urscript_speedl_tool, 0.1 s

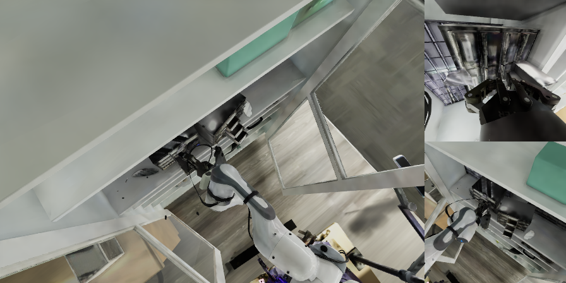R -132 1034 193, -78 34 53, 22 94 -28, 19. Camera 1124, 0 97 24, 100 0 0

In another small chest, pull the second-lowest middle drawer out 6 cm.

speedl(in_tool([0.004, -0.003, 0.004, 0.00, 0.00, 0.00]), a=5)
rq_move(197)
